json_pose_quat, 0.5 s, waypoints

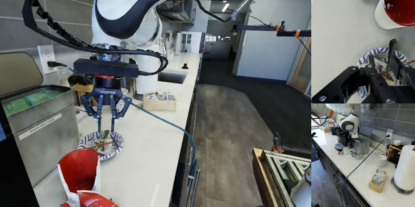R 621 137 134, -6 26 -96, 89 46 7, 32. Camera 370 468 387, 28 -87 -40, -94 -33 5
{"arm": {"position": [0.621, 0.137, 0.134], "rotation": [0.095, -0.511, -0.849, -0.096], "gripper": 0.032}}

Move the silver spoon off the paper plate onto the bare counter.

{"arm": {"position": [0.675, 0.126, 0.098], "rotation": [0.104, -0.598, -0.790, -0.080]}}
